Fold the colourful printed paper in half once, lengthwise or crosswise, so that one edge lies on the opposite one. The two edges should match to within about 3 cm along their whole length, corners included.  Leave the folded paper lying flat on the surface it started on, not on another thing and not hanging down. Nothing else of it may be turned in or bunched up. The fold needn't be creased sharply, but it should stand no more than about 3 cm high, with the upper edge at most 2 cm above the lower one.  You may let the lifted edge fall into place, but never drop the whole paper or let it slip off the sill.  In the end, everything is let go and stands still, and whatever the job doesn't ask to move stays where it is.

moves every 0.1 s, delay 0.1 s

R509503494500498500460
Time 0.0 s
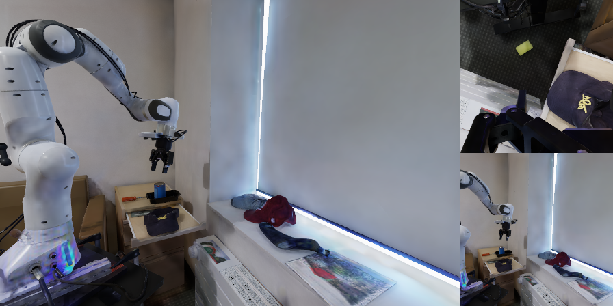C507 R419558492486597480422502562089e367446411

R519506488501496499460
R536511478502492499460
R551515469502489498466
R566520459503486498477
R574523453503484498488
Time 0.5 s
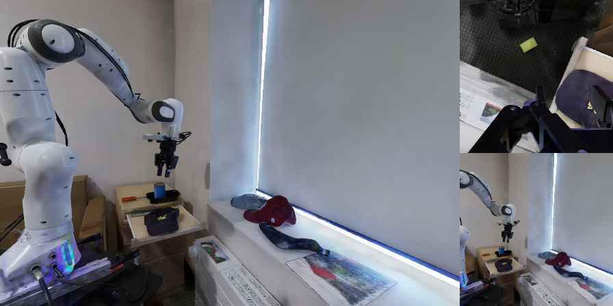C507 R428560486488597480418502557050e369446411

R578525450504482497500
R579525450504482497500
R579525451503481497500
R579525451503481497500
R580525452503481497500
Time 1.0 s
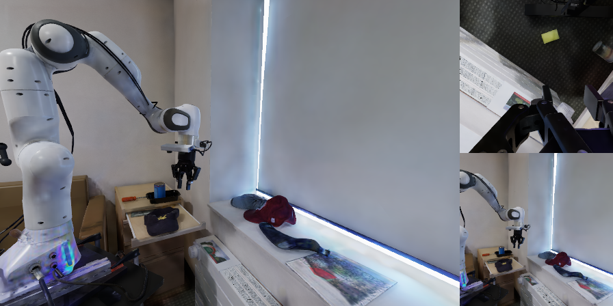C507 R456569468494599484409501541043e376447413

R582524453503480497500
R584523453502480497500
R585524455502481497500
R585525456503481497500
R586526458503482498500
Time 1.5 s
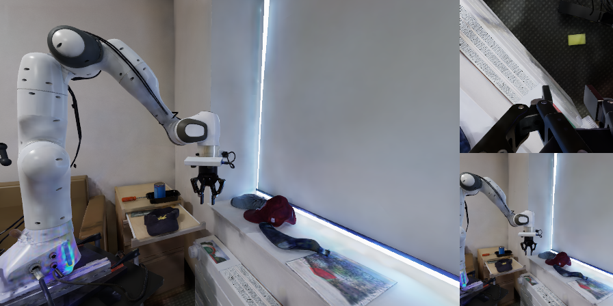C507 R484578449502599488402504519043e388451418

R586526457503482498500
R588526457504482498500
R589526457504481498500
R589527457504481498500
R590528458504481497500
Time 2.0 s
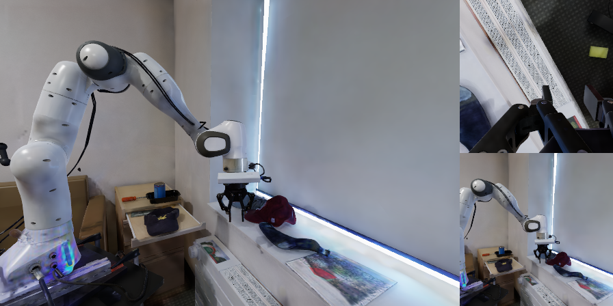C507 R512586430506600492400506498043e406460422

R590529459505481497500
R591529460505481497500
R591529460505481498500
R584527463505483499500
R579524467506484499500
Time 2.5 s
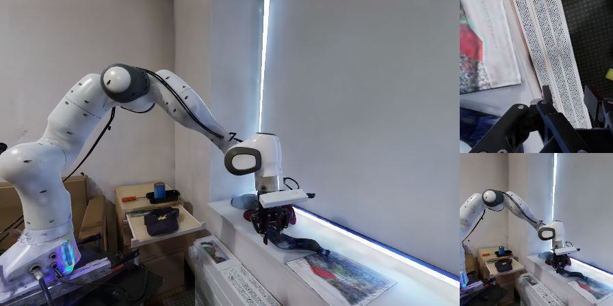C507 R541595412511599497403510477043e426477417

R569521474506486499500
R561518479505488499500
R550514485505490499500
R543511490504491499500
R533508495504493499500
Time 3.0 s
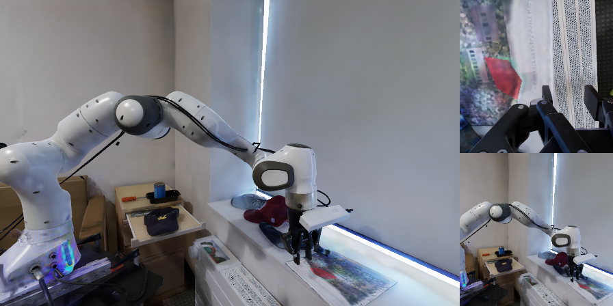C507 R562602399512599502408512463043e440499408

R526506497504494499500
R518504500503496499500
R512502502503497499500
R508500503503498500500
R505499504503498500500
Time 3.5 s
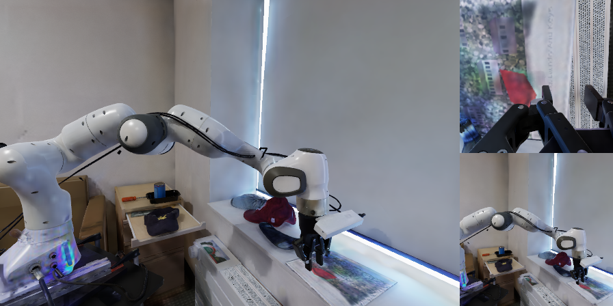C507 R567604398513599503409513460043e443509405

R504498503503498500500
R503499502503498500500
R502500502503498501500
R501500501
hold
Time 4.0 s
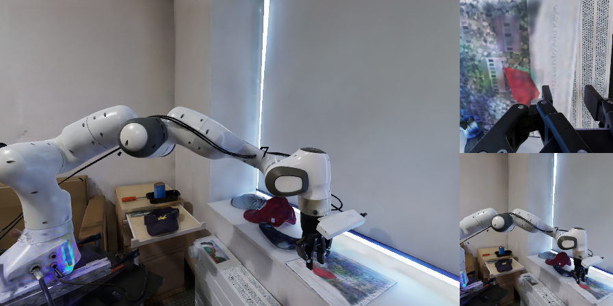C507 R568603398512599506410513459043e444511404

hold
hold
hold
hold
hold
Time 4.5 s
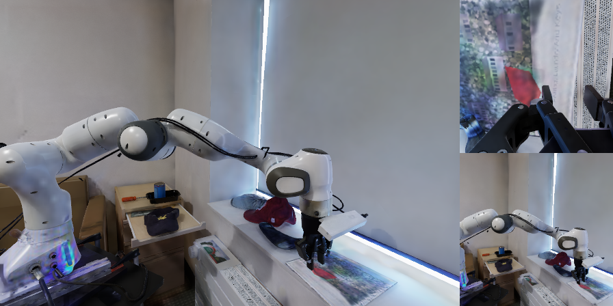C507 R569604398512599506410514458043e444513404

hold
R498502501
R497505501
R495508502499501501500
R495510503
R494511504
R494511504
R494511503498501501500
R495510502
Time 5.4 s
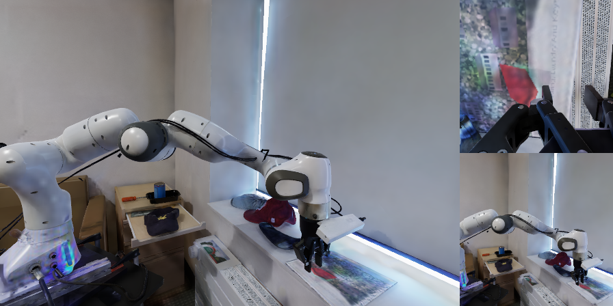C507 R567607400510599506410512458043e444513404

R496510502
R496511501498502500500
R496511501498502500500
R497511501498503500500
R497511501497503500500
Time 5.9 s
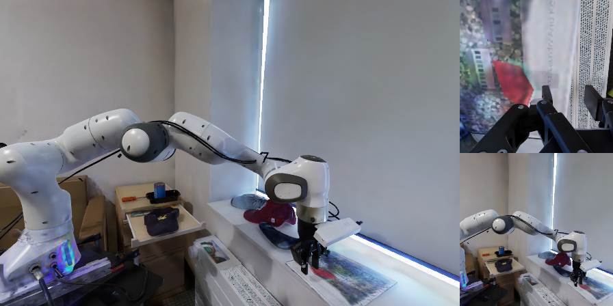C507 R565610401508599506410510457043e444514405

R497511501497503500500
R497511501497503500500
R497511500497503500500
R498511498497503500500
R500512497497503499500
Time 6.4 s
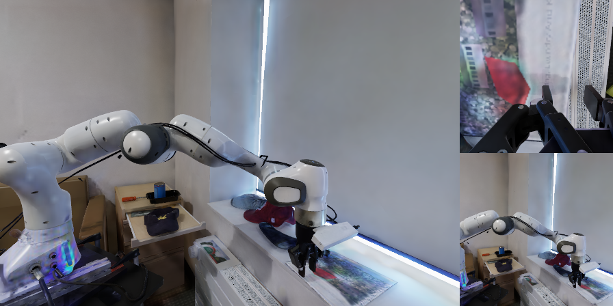C507 R564613403507600506410509457043e444515405

R501511497497503499500
R502511497497503498500
R503511497497503498500
R503510497497503498500
R503511497497503498500
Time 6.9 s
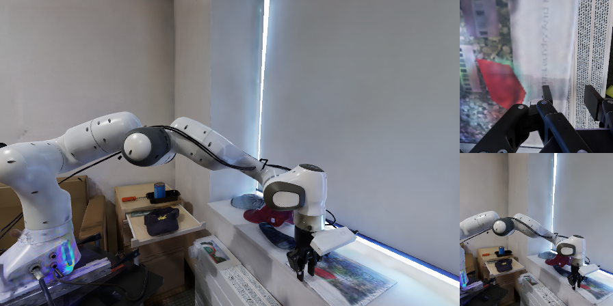C507 R563617402506600506410508457043e445517406

R504511497497503498500
R504510498497503498500
R505510498497503498500
R506511498497503498500
R505513498497503498500
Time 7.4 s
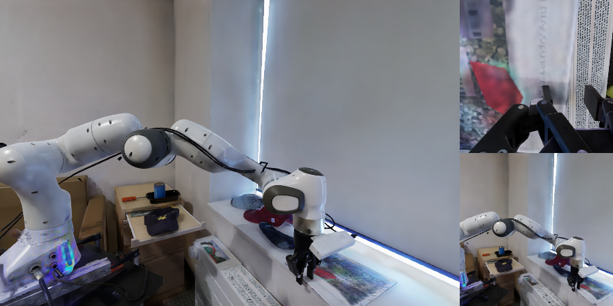C507 R563619402506600506410508457043e445518406

R504515498497503498500
R500500500500500500500
hold
hold
hold
R499497499
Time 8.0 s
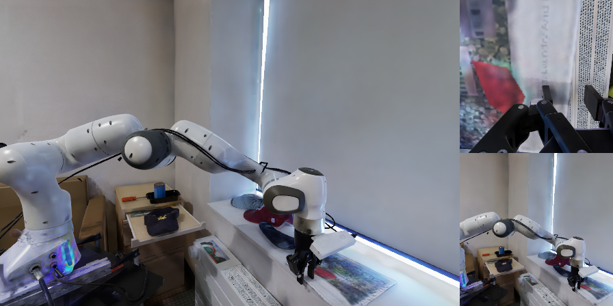C507 R563619403506600506410508457043e445519406

R499493499
R499493499
R499493498
R498494498
R498494498
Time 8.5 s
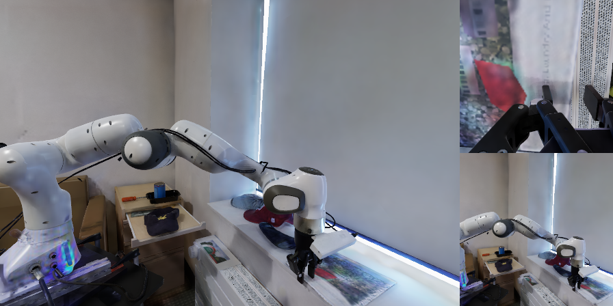C507 R564618403506600507410509458043e445519405

R498495498499500501460
R498495498499500501460
R498495498499500500461
R498497498499500500472
R498498498499500500482
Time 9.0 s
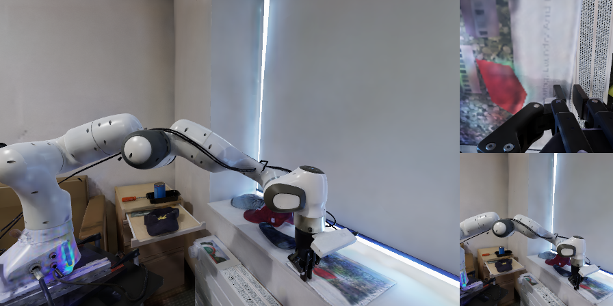C507 R564617403506600507410509457009e445518405

R497501499499500501492
R497502500500500501492
R497502500500501500492
R498501500
hold
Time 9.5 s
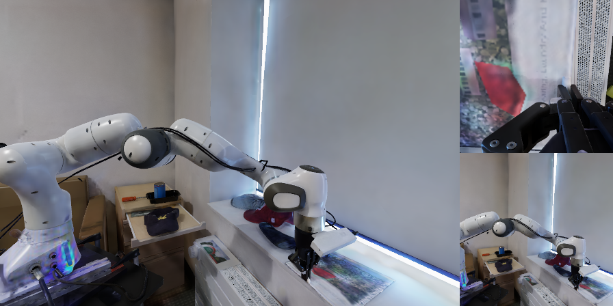C507 R563617403506600506410508457009e445518405

hold
R503499500
R503500500
R503501500
R502501500
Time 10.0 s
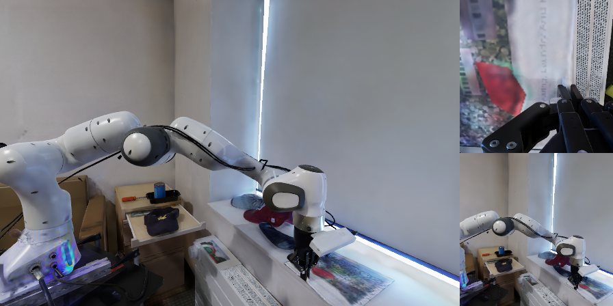C507 R563617402506600506410508457009e444516405

hold
hold
R501492500497502499492
R500485500495503498492
R498471499494503498492
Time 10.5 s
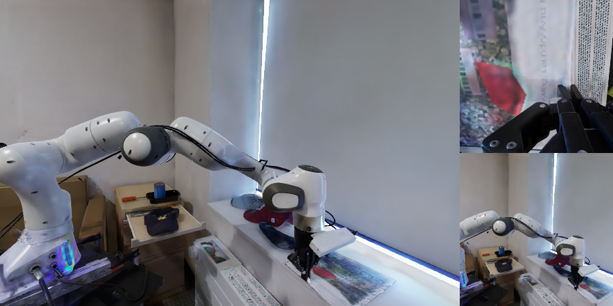C507 R564616403508600505409509459009e444514406

R495460496494503498492
R495448493494503498492
R495441491494503497492
R504443493495504494492
R513448497497504492492
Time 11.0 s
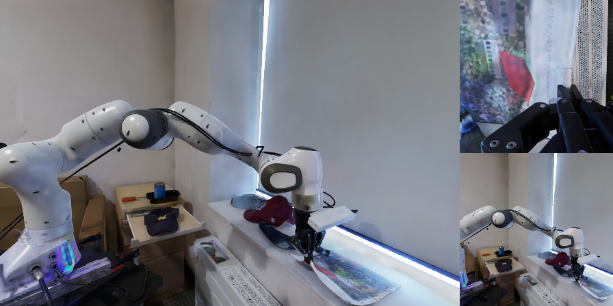C507 R565601402512599500409511461009e442505408

R524461501499504489492
R532472504500503488492
R537486504502503486492
R541494506504502484492
R544500507505501483492
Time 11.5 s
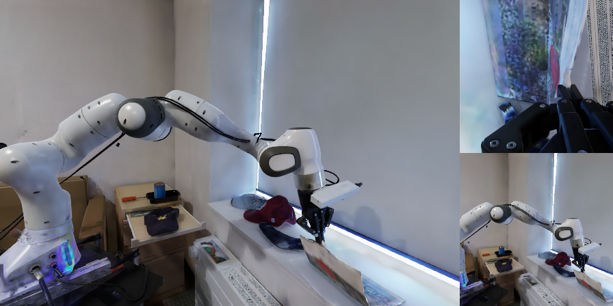C507 R574586403527596499410525465009e440499409

R544505507507501483492
R542509505508500483492
R541510503508499483492
R538512502507498483492
R536513502507497484492
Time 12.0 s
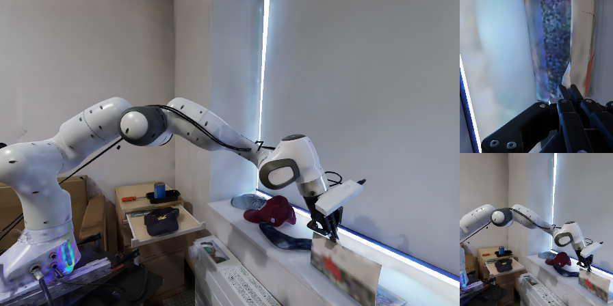C507 R587587406547588504416546470009e442504408

R533514502506497485492
R531514502506497486492
R530513501506497486492
R528512500505497487492
R523510498504497490492
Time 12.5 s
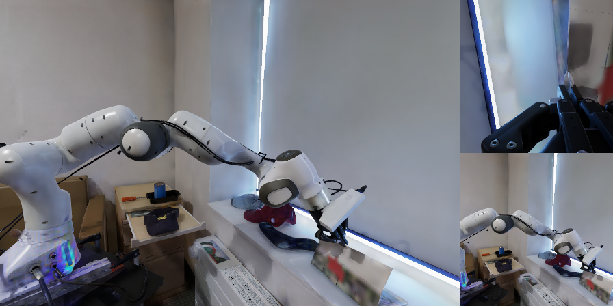C507 R595591408560579511426561472009e444512405

R521509497503497491492
R519507497503498492492
R518507496503498491492
R516507496503498492492
R515508496503498492492
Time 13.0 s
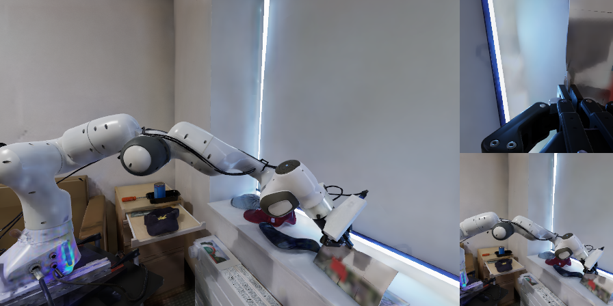C507 R600593409567573514431568474009e445520404

R515508495503498493492
R514507495502498493492
R511506494501499494492
R509505494501499496492
R507504494500499497492
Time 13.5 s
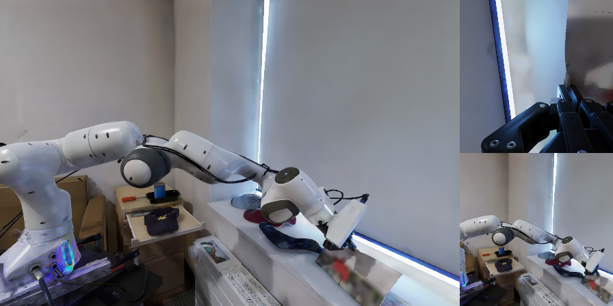C507 R603595409571569517436572475009e445527403

R506503494
R505503495
R504502496
R504498497
R505493499
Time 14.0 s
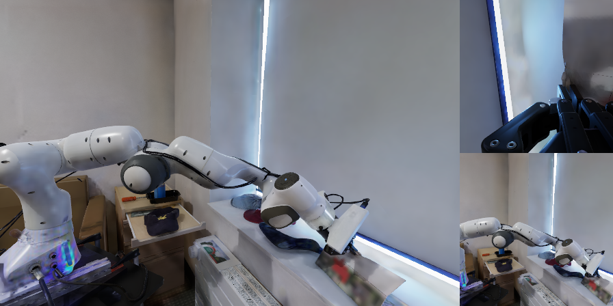C507 R603598408571568517436573475009e445530403

R504490500
R503491501
R501495501
hold
hold
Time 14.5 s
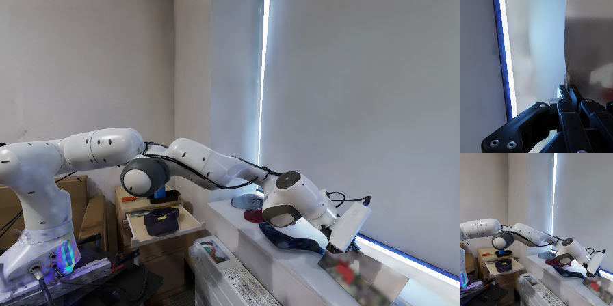C507 R604595408572567518438574474009e445532403

R499502500
R499502500
R499502499
R499501499
R499501499
R499501499
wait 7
R499499500501500500528
R499499500501500500528
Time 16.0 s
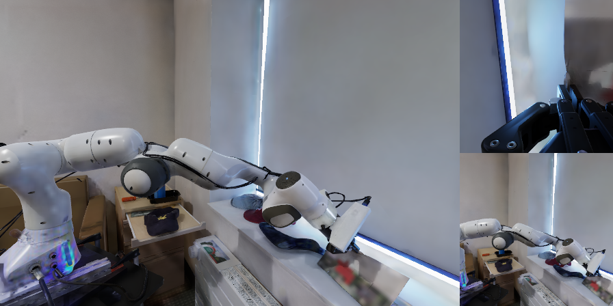C507 R604596408572567517438574474009e445532403

R497495499501501501540
R495490498500501503540
R488479496500502507540
R481470494499502511540
R471460493499503516540
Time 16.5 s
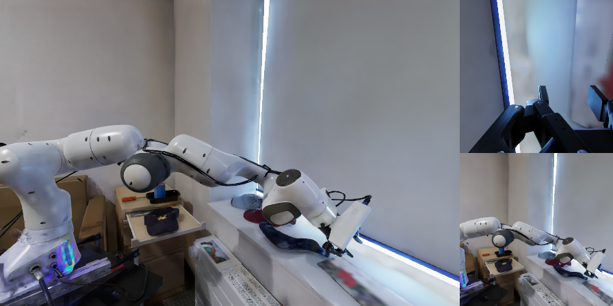C507 R603594407570569517435572475055e445527403

R463453493498503519530
R458449492497504522520
R454449492497504523510
R456455492496504521500
R460461493496504519500
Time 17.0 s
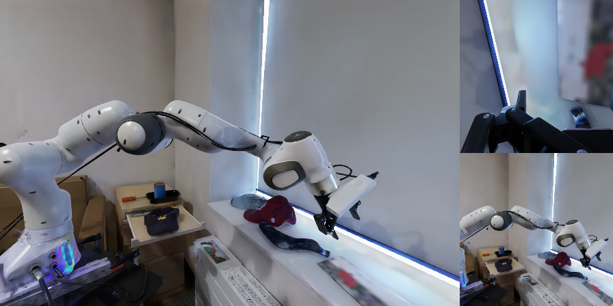C507 R593576404554583514420556477090e442506403

R468472495496503515500
R475480497496503512500
R484491499496502507500
R491497500497501504500
R496501501497500502500
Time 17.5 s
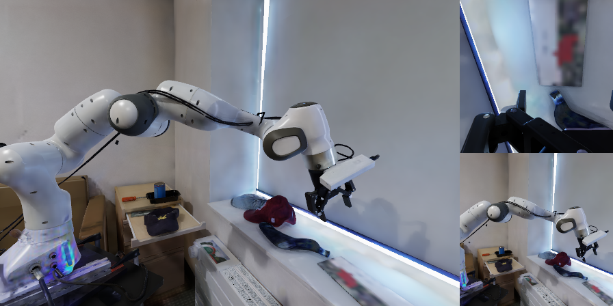C507 R584566402540591512412542479090e439496404

R497502501497500501500
R498500501497500501500
R499499501497500501500
R500498502
R500498502
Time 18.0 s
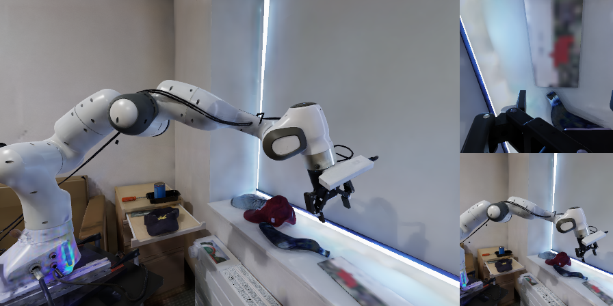C507 R583567402539591510411540479090e438495404

R500498502
R501499500
hold
hold
hold
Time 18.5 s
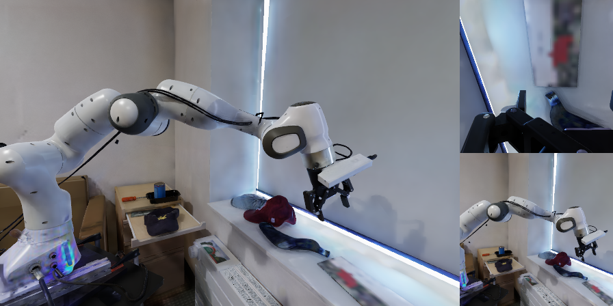C507 R582566403539592509411540478090e438495404

hold
hold
hold
hold
hold
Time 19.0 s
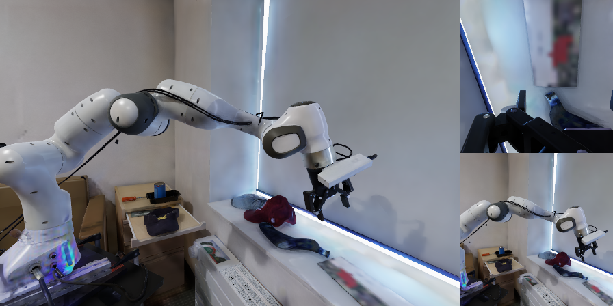C507 R582566402539592509411540478090e438495404

hold
R501501501
R501501501
R501502501
R501502501
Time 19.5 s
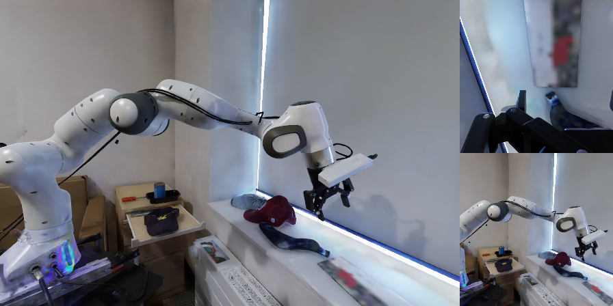C507 R582566402539592509411540478090e438495404

done
